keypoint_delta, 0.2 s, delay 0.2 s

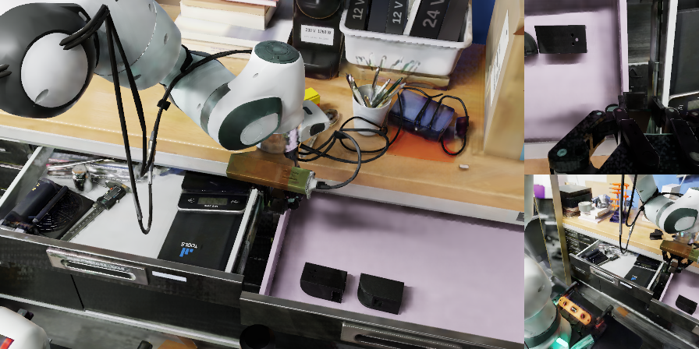R 28 866 782, 1 100 2, -95 1 30, 31. Camera 1197, 0 71 70, 100 0 0

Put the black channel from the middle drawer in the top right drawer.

R603534482469500507528499486
